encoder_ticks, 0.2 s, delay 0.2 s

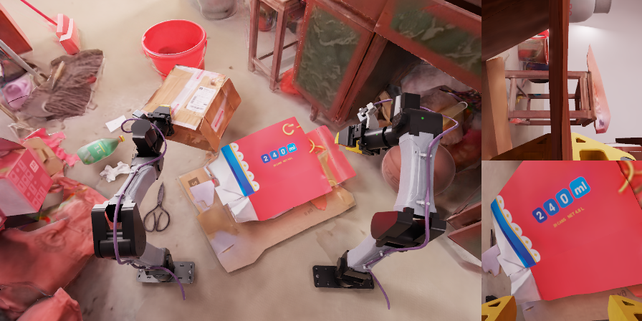R joints -12 99 117 -91 -39 -2, 347 -277 332, 35 57 -74, 6 -80 -59, 51. L joints 4 88 60 29 10 -89, 493 314 328, 99 -11 0, 0 -1 100, 3. Camera -115 21 966, 53 3 -85, 3 -100 -2
1916,3174,3381,1010,1605,2024,51,2092,3053,2726,2372,2165,1030,3

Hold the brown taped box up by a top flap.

1950,3259,3414,1035,1357,2114,50,2086,3059,2781,2318,2425,1027,0
